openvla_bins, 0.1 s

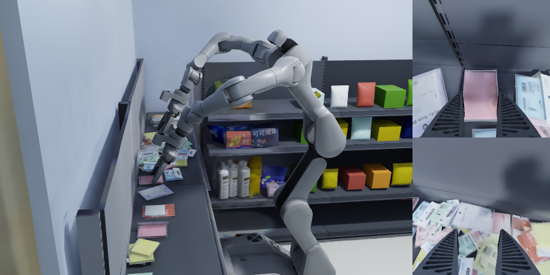R -240 -37 2129, -50 85 14, -31 -33 89, 86. L -242 183 1856, -52 83 20, -18 -33 93, 74. Camera 827, 0 -94 -34

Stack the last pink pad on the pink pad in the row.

128 128 128 128 128 128 186 127 125 127 128 128 128 146
